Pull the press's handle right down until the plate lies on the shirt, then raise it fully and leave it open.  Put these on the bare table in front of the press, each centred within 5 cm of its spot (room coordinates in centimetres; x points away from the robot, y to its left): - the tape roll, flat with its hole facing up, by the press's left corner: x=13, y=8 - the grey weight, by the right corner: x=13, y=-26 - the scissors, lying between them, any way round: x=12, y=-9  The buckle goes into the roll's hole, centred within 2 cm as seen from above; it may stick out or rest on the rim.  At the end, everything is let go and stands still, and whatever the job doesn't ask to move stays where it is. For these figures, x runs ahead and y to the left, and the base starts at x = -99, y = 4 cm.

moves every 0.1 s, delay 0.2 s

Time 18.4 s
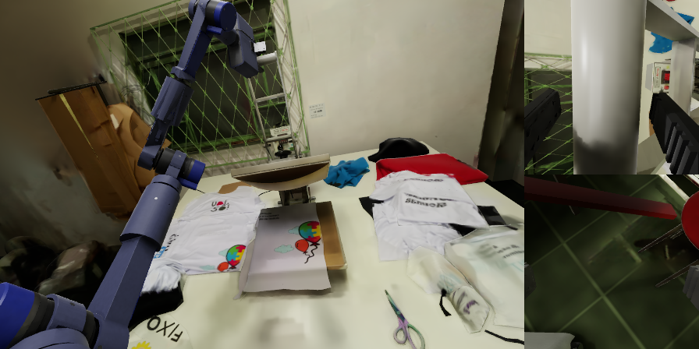C525 R643723227544580542568501427082e551655133 L499508476536548580495587451051e430542387 E548531

L500500500500500500491
L500500500500500500491
L500500500500500500491
L500500500500500500491
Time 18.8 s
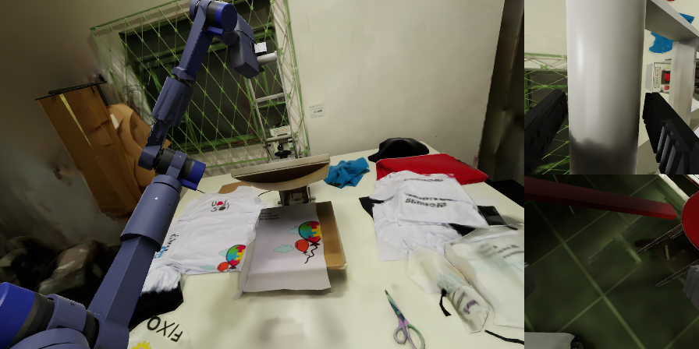C525 R643723227544580542568501427082e551655133 L499508476536548580495587451040e430542387 E548531

L500500500500500500491
L500500500500500500491
L500500500500500500491
L500500500500500500491
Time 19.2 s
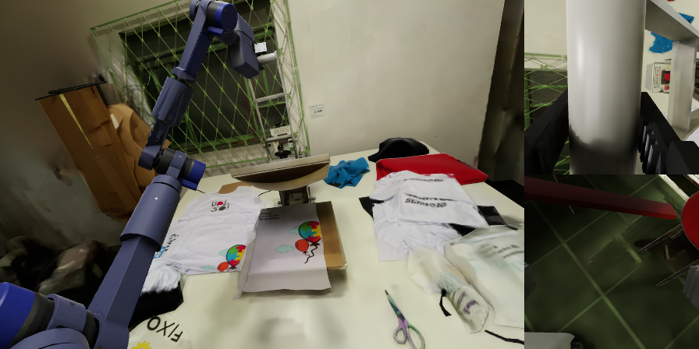C525 R643723227544580542568501427082e551655133 L499508476536548580495587451029e430542387 E548531

L499500500500500500495
L500500500500500500495
L499503495501500500495
L498506490503500500506
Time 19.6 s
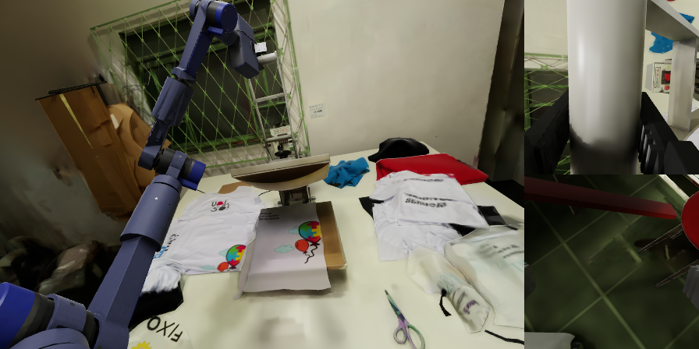C525 R643723227544580542568501427082e551655133 L499508476536547580495587451029e429544387 E548531

L499507488503500500500
L499508488503500500500
L498508488503500500500
L498508489503500500500
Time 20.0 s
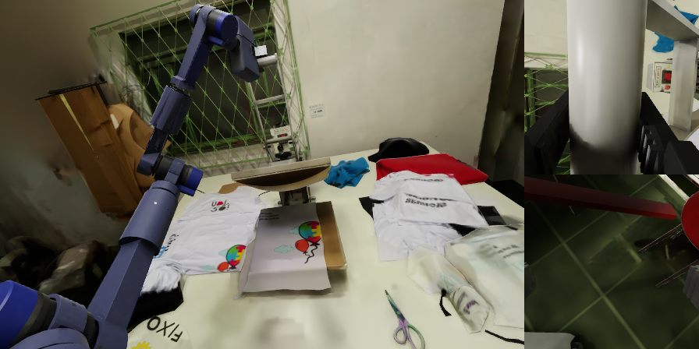C525 R643723227544580542568501427082e551655133 L499510471536543583495590456029e425548388 E548531

L498508489503500500500
L498508488503500500500
L499505493
L499506494501500500500
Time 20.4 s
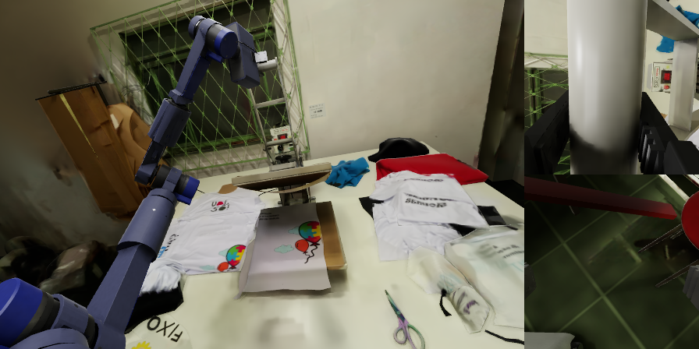C525 R643723227544580542568501427082e551655133 L498513466536539585496591460029e422553389 E548531

L499507490503500500500
L499508488503500500500
L499509489503500500500
L498509489503500500500
